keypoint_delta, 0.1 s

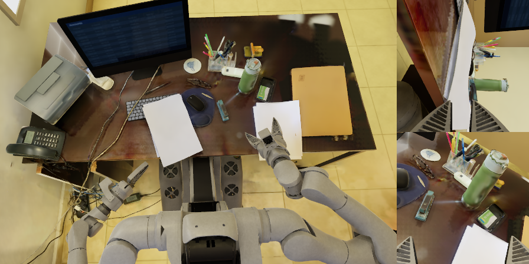R 259 970 354, -7 64 77, 85 -36 38, 119. L -258 1152 226, 62 14 77, 9 -99 11, 24. Camera 1200, 0 95 33, 100 0 0

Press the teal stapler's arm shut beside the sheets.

R504510514499491506500507494 L500500500500496500500504499
